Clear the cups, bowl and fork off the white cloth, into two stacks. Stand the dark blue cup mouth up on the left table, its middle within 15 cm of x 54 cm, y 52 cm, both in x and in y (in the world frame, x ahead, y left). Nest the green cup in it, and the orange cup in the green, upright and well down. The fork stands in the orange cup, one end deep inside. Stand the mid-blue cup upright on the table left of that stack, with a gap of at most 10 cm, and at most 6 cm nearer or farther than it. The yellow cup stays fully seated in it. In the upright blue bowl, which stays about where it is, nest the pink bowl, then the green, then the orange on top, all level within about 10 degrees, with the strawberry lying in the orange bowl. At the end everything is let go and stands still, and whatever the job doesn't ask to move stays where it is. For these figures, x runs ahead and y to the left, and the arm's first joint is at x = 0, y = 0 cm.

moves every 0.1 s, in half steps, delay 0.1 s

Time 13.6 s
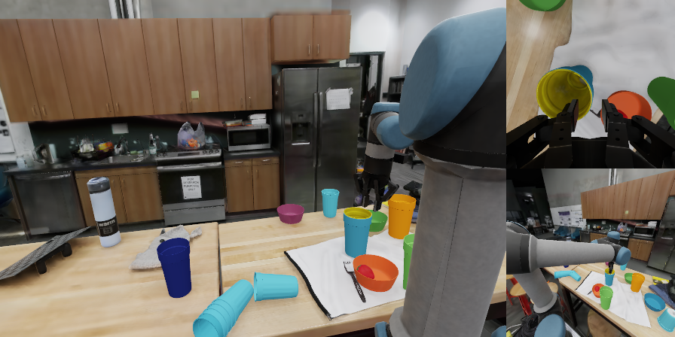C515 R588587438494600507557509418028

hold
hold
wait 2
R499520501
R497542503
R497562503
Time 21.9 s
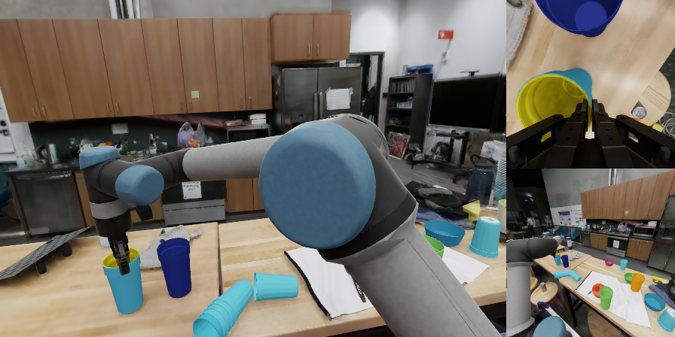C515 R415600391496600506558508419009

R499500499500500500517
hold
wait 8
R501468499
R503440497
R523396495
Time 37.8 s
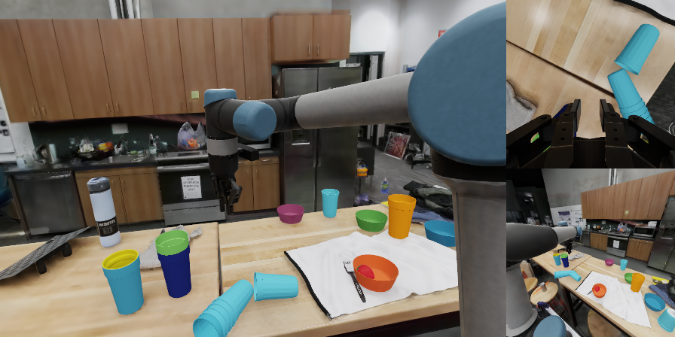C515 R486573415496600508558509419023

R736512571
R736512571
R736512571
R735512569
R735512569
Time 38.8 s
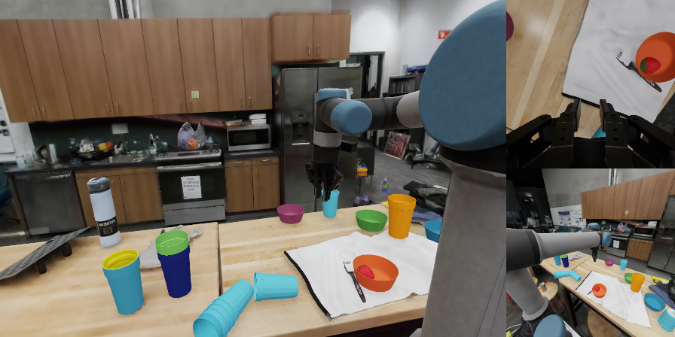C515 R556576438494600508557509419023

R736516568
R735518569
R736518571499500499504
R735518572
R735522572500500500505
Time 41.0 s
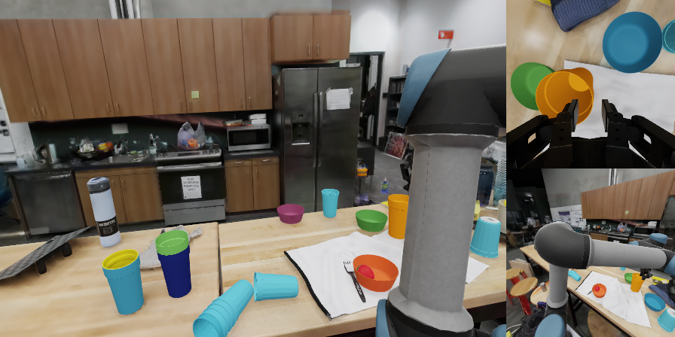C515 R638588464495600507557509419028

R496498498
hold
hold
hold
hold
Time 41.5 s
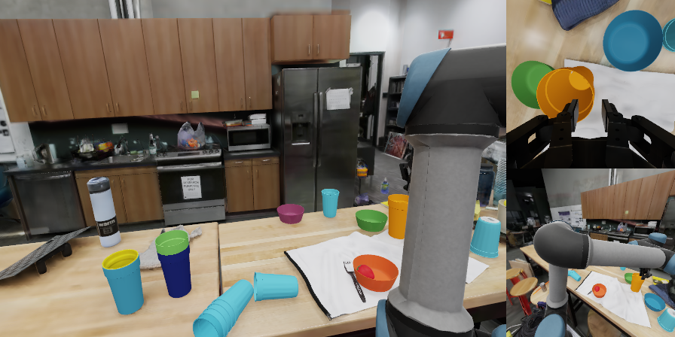C515 R638588463494600507557509419028

R501520499
R501538499
R500556500
R500568500
R500566503
R500562503
R500546503
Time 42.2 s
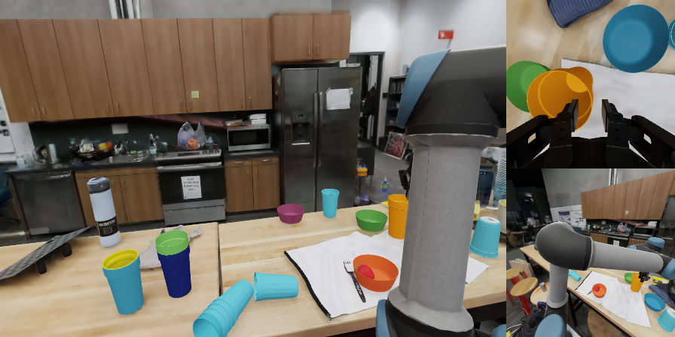C515 R637596463495600508557509419028

R500532503
R500520503499500499472
R500512503499500499472
R500508500499500499472
R500504500
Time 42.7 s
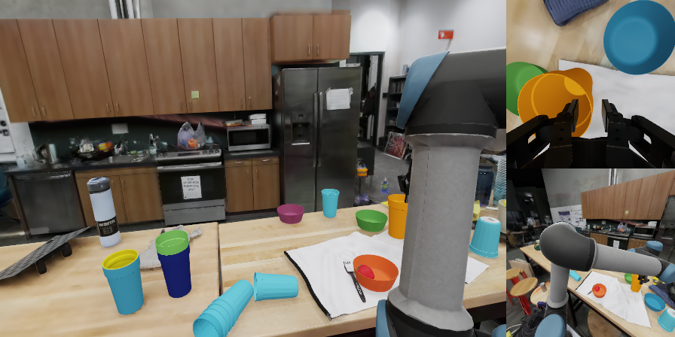C515 R637600464495600507557509419021

R500500500500500500479
R500498500500500500493
R500476500
R500454500
R494424497
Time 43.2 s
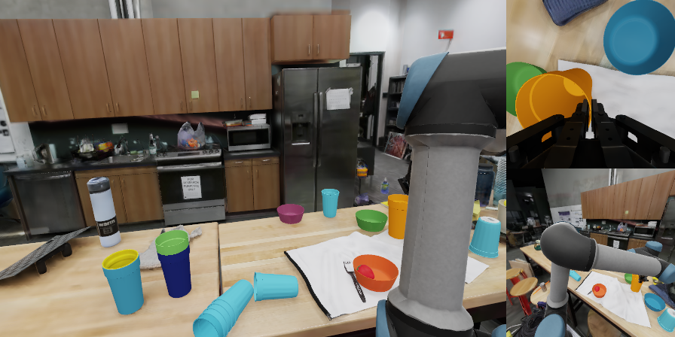C515 R637599463495600507557508419003

R487396495
R480392494
R473396492
R478420494
R485444495
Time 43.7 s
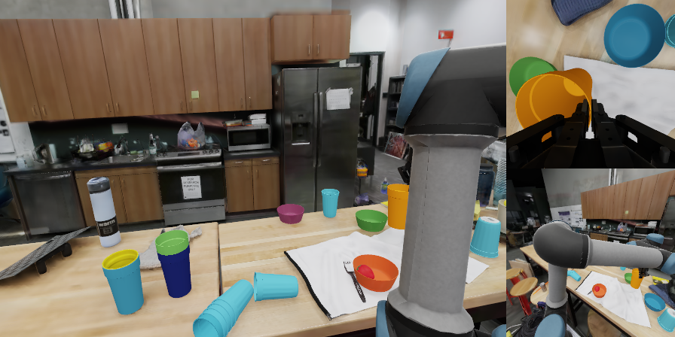C515 R635588463495600506557508419003

R490464498
R496476498
R497482500
R500486500
R500492500
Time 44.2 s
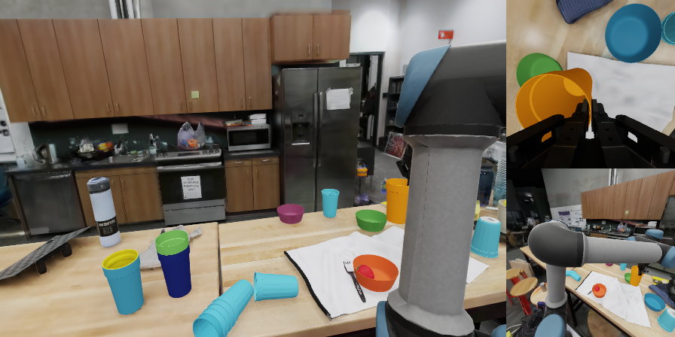C515 R633583462495600507557508419003

R501496501
hold
hold
hold
R500504500
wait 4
R500504500
R500504500
hold
hold
hold
R471494489
R440486480
R389474465
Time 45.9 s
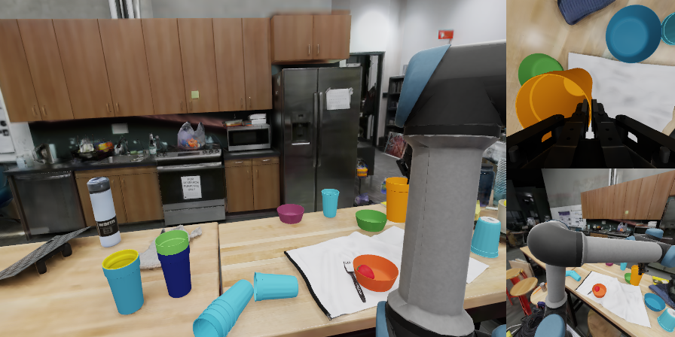C515 R632582462495600507557509419003

R348462451
R316454441
R295450433
R285446429
R280446426
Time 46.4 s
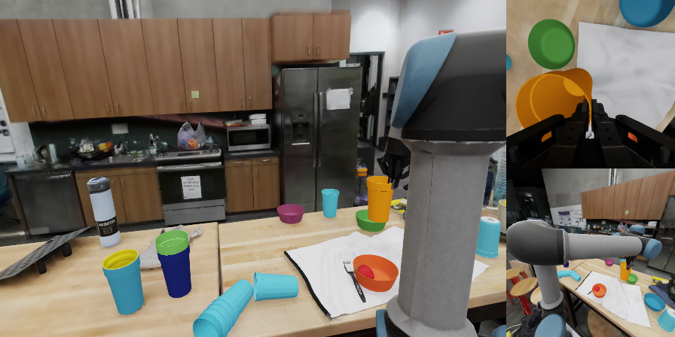C515 R607577455495600507557509419003

R275446424
R275444424
R274444423
R274444423
R274444423
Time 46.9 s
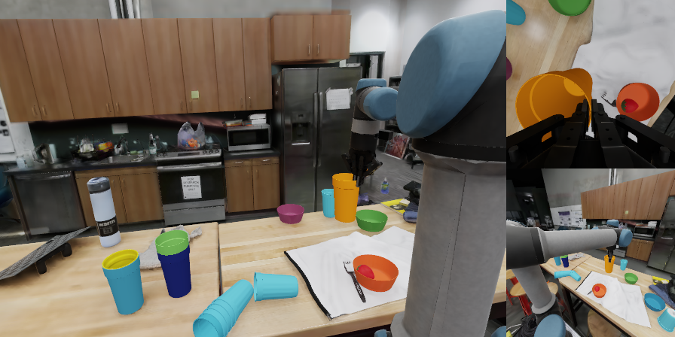C515 R573569444495600507557508419003

R275444424
R275442424
R275440424
R275440424
R275442424
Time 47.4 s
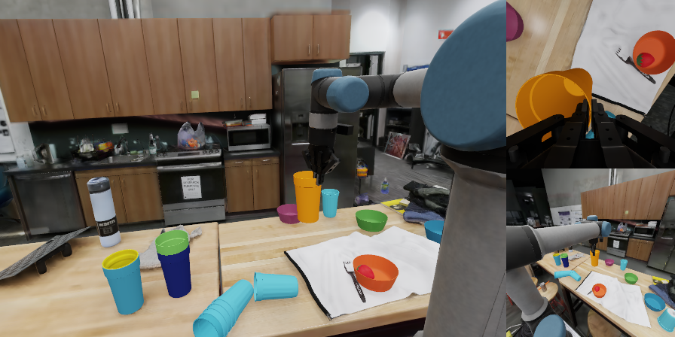C515 R539562433495600506557508419003

R274444425
R274446425
R274446425
R274448425
R274450425
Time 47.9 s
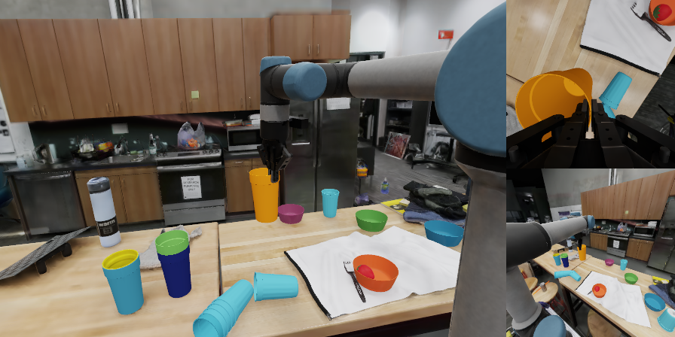C515 R509555423495600507557508419003

R271454425
R271458425
R270462424
R277470425
R284478427
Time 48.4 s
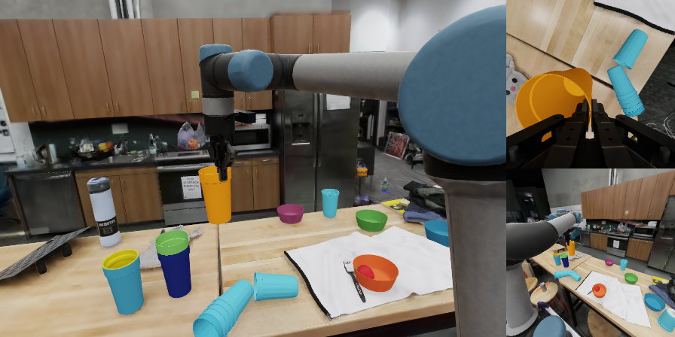C515 R475549413495600507557508419003

R318498439
R351514448
R399516464
R438514479
R466506488
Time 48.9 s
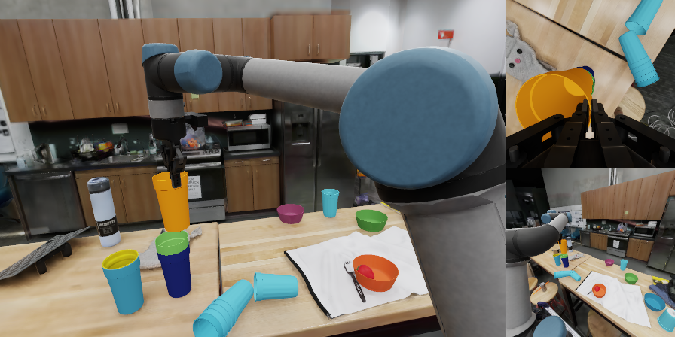C515 R448550404495600507557508419003

R483500494
R492498497
R496496498
R499496499
R500496500
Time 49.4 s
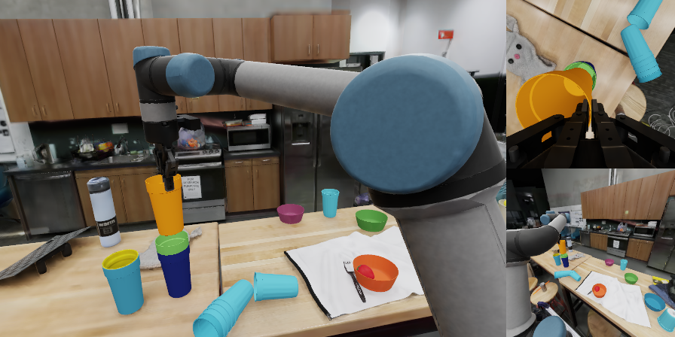C515 R446550403495600507557508419003

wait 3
R501528501501500501497
R501556501
R501596501
R503626500
R503646500
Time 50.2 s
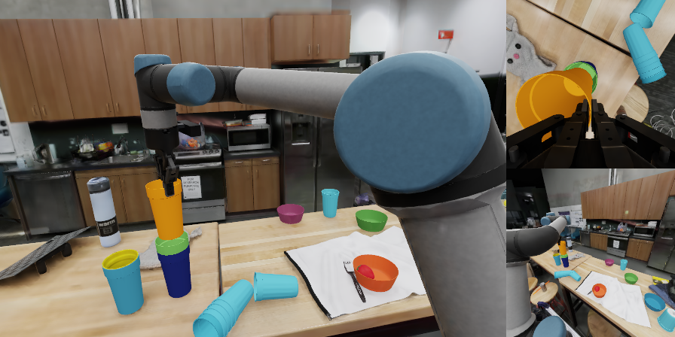C515 R445558404495600508557509419003

R504658499
R504650499
R504638499
R504612499
R504592499
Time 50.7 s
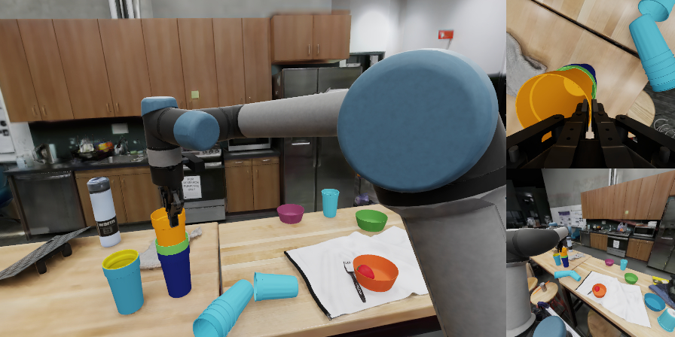C515 R445577404494600508557510419003

R504566499
R504544499
R504528499500500500520
R504518499500500500520
R504512499500500500520
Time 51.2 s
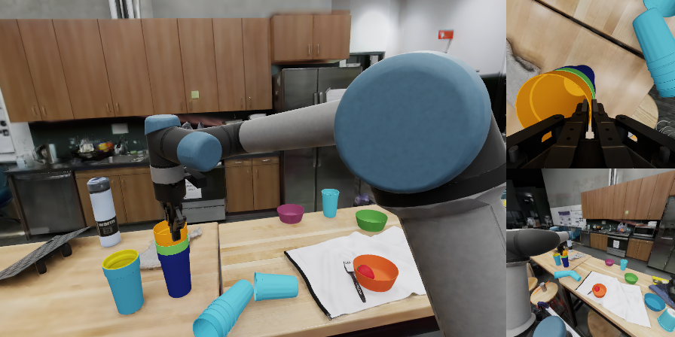C515 R446586404494599508557510419003

R504508499500500500520
R503504500500500500516
hold
hold
R500494500
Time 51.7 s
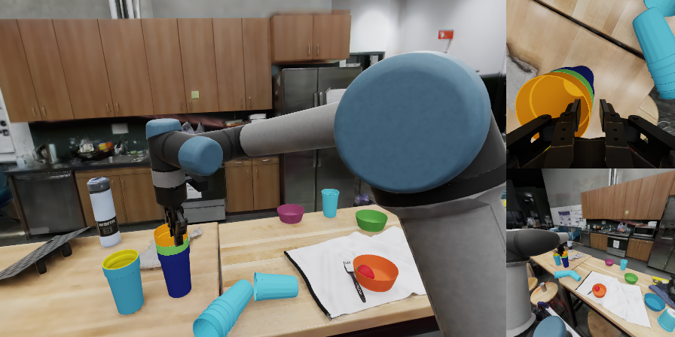C515 R446588403494599508557510419023

R500494500
R499494499
R499496499
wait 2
R499470499
R502444496
R520416512501502499500
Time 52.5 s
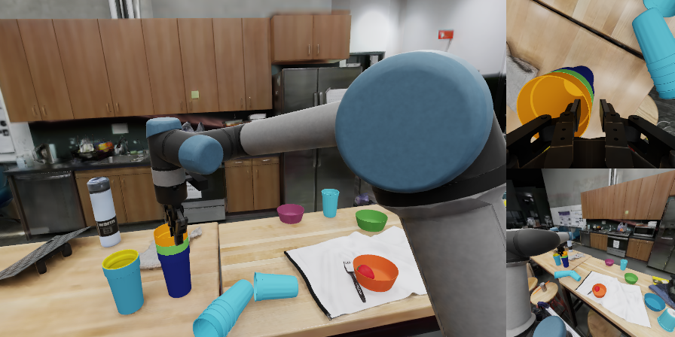C515 R446585403494599508557510419023

R536394526501506499500
R571422568503516500500
R597458604504528499500
R620498634506538500500
R634530654507548502500
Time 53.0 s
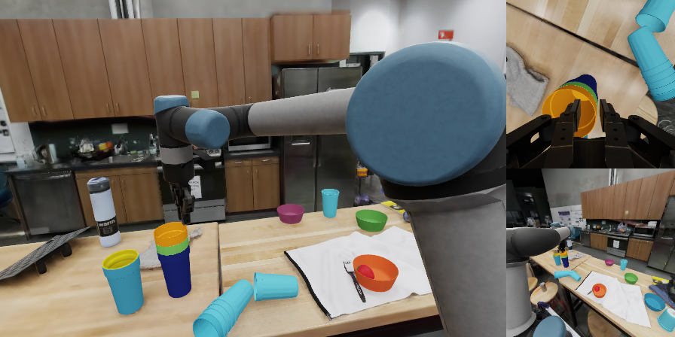C515 R455574412495599510551511415023

R642550663508552500500
R646560668508556500500
R647566669508558500500
R647568669508558500500
R647570669508558500500
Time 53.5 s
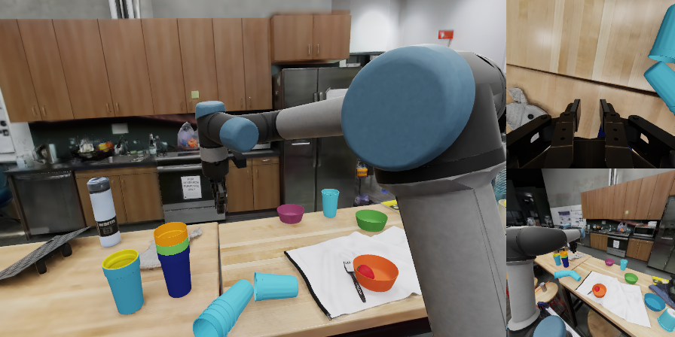C515 R474580434498599515528515405023

R649574670508558500500
R649576670508558500500
R649576670508560500500
R647580669508560500500
R647580669507560502500
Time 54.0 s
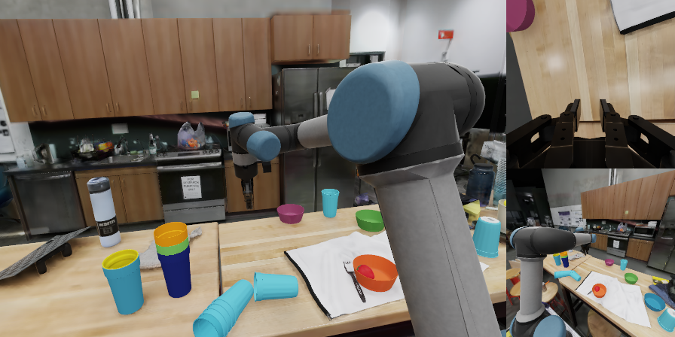C515 R497591462503598520496521402023

R646582670507558502505
R645584669508558503505
R638590662507550502505
R631592652507544502505
R606592623506532500500
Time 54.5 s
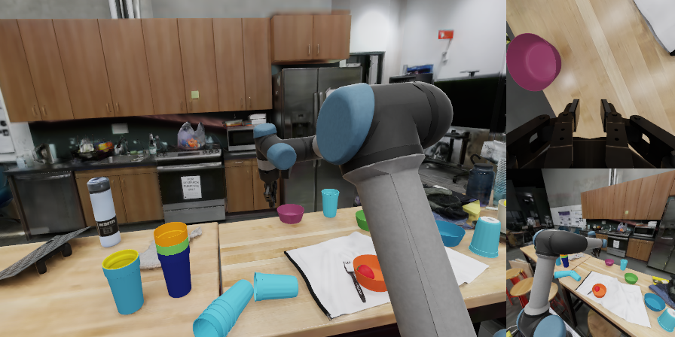C515 R516601485508597523470524408027

R584592597503522500500
R555570564501512499500
R534550539500506500500
R518532522
R511520512
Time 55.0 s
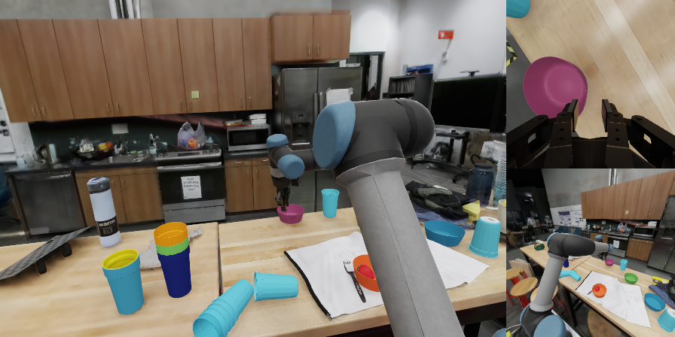C515 R528611498510597524460526412028

R506514506
R503512503
R501510501
R501508501
R500504500
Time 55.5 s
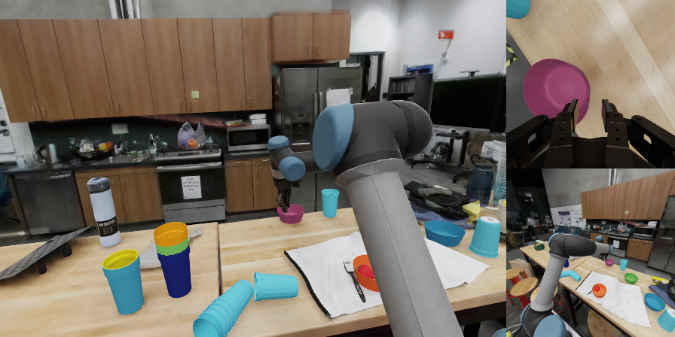C515 R529613499510597523460526412028

hold
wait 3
R500522508
R500546517
R501560521
R502566523
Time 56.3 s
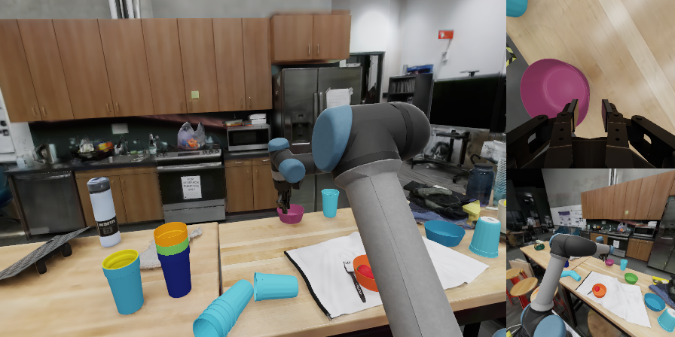C515 R529617500510597523460525412028

R502550517
R503534511
R501518507501502499472
R501510504501502499472
R503504503501502499472
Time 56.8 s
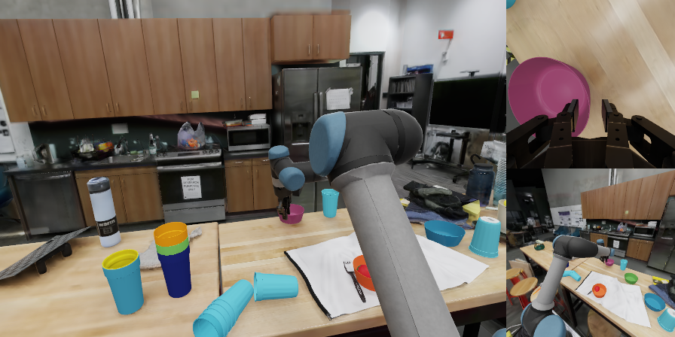C515 R529623502511597523460525412028

R501502501
R500502500500500500479
R500500500500500500492
R499478499
R499456499
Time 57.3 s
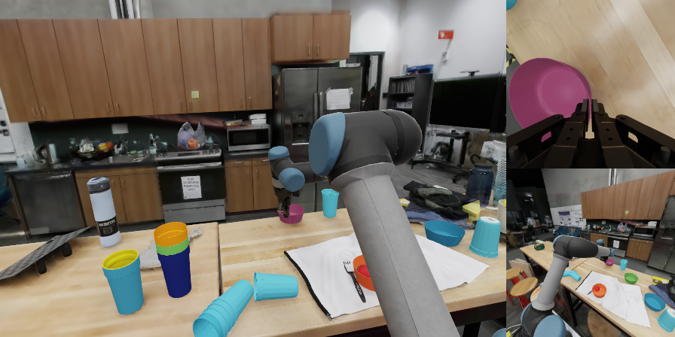C515 R530623503511597524459526412004

R506422492
R510392485
R519390476
R526398469
R522424474
